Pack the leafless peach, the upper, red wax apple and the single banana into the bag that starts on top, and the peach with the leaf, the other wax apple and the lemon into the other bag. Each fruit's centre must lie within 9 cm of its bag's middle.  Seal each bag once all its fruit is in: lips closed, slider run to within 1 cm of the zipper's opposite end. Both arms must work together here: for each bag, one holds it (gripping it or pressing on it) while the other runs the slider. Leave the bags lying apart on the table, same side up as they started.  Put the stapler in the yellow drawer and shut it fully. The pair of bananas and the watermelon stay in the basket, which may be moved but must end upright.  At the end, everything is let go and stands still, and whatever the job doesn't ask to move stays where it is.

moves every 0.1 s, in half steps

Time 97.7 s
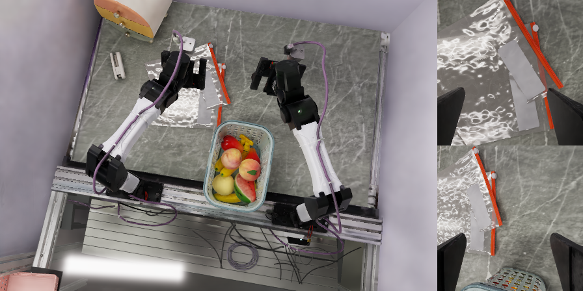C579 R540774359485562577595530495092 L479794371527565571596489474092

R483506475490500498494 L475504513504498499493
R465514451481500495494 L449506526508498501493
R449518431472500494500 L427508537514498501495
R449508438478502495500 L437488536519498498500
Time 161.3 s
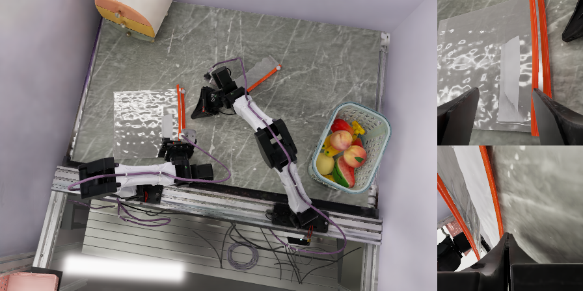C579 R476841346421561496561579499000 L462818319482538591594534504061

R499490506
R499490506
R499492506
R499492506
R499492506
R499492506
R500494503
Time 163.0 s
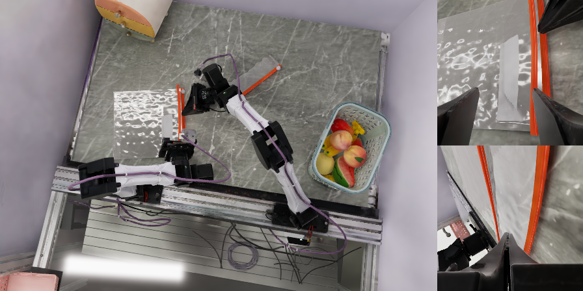C579 R467835347419558497558581504000 L462818319482539591594534504061

R493542495492504491500
R502536496492504491500
R504534499494504492500
R503542497494502492500
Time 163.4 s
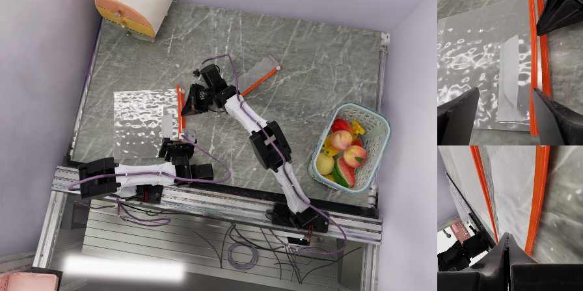C579 R467836347419559497559581503000 L462818319482539591594534504061

R503550497494502492500
R503552497495502494500
R502544496496502495500
R502536499
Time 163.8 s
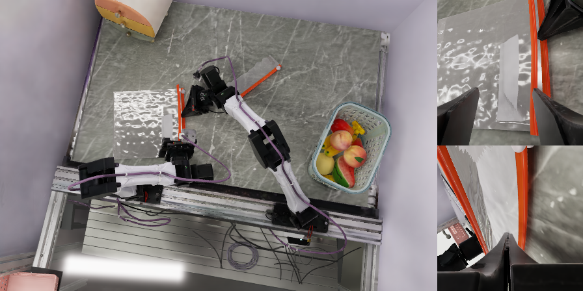C579 R467840347420560497560580502000 L462818319482539591594534504061

R499538498
R500546497
R502550496
R502548493496502495500
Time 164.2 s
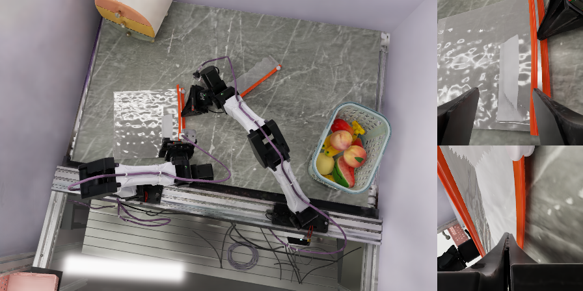C579 R466841347419559497559581502000 L462818319482539591594534504061

R502542493496502495500
R504536492496502495500
R504536492496500495500
R505538491495500494500
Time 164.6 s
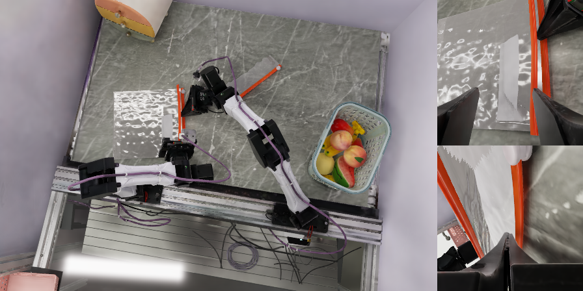C579 R466841348419559498559581502000 L462818319482539591594534504061

R505536491495500494500
R505532491496500495500
R504526492
R504526492
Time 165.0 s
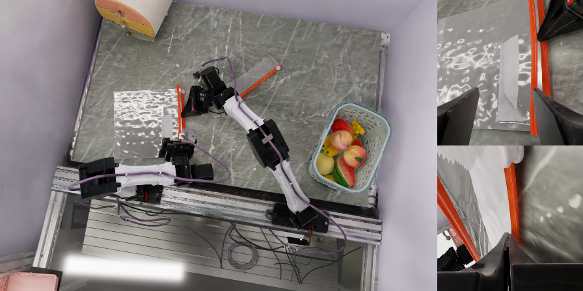C579 R466843348419559497559581502000 L462818319482539591594534504061

R505524491498500494500
R505524491496500495500
R505522491495500494500
R505522491495500494500
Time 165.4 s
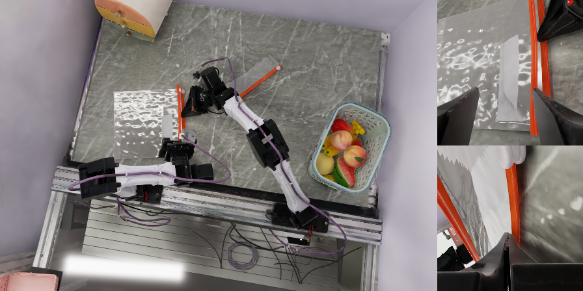C579 R466843348419558497558581502000 L462818319482539591594534504061

R506522492495500494500
R506522492495500494500
R506520492495500494500
R506520492495500494500
R506520492495500494500
R506520492495500494500
R506520492495500494500
R506520492495500494500
R506520492495500494500
R502514490495502494517 L500498497
R497506490495502494517 L499498496
R493500488495502494532 L499500496
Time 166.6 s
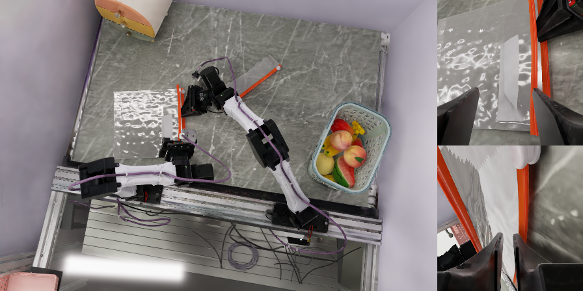C579 R465841347417556497556583502017 L462818319482539590594535504061

R494504489497502490519 L497500497
R497508490498502488514
R500512490497502487520
R497508490497504487519
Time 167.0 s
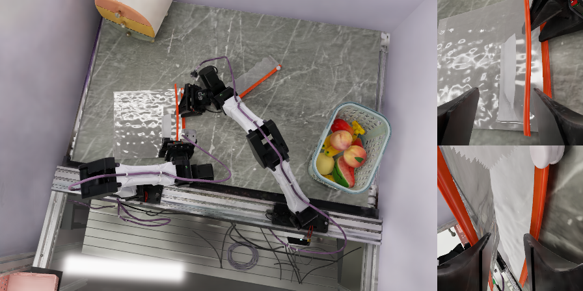C579 R463838347416554497554584503042 L462818319482538590594535504061

R497508490497504487514
R498514488496504485519
R496510488497504487519
R496510488497504487514
